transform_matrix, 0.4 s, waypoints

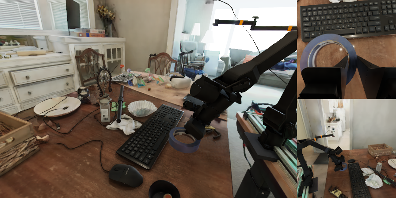R 317 61 85, 44 -15 -88, -33 -94 0, 13. Camera 381 535 411, 19 -89 -42, -97 -23 6
matrix: 0.834 -0.328 0.443 0.317 -0.292 -0.945 -0.149 0.061 0.467 -0.005 -0.884 0.085; gripper: 0.013

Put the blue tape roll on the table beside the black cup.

matrix: 0.837 -0.320 0.444 0.307 -0.285 -0.947 -0.146 0.080 0.467 -0.005 -0.884 0.028; gripper: 0.000
